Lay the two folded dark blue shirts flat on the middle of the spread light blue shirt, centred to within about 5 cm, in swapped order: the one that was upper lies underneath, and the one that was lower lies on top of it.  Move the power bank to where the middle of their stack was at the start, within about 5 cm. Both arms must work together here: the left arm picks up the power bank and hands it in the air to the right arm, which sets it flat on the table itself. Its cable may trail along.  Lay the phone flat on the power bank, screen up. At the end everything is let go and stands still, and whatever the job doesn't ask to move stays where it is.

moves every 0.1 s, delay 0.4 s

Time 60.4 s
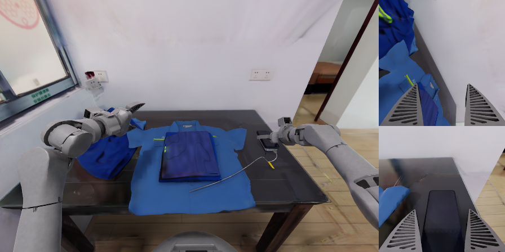C532 R618638443503562578600501496113e592578296 L439580406521532592541411521107e420597255 E500533

R497478467
R496488475
R497497486
R498502494
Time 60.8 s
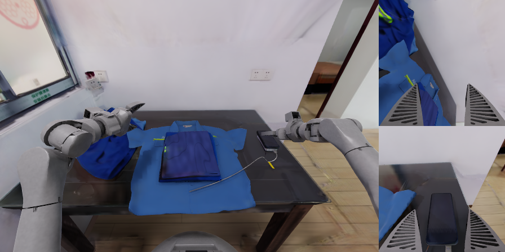C532 R619624433503562579600502495113e598581287 L439580406521532592541411521107e420597255 E500533

R499504497
R499503498
R498503498
R498503498
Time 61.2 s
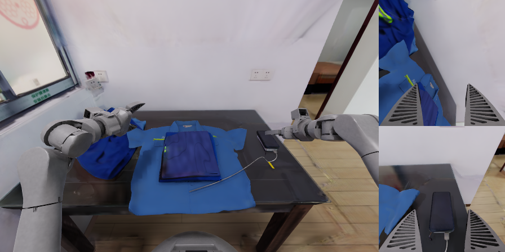C532 R618618425503562578600501496113e601582282 L439580406521532592541411521107e420597255 E500533

R499503498
hold
hold
hold
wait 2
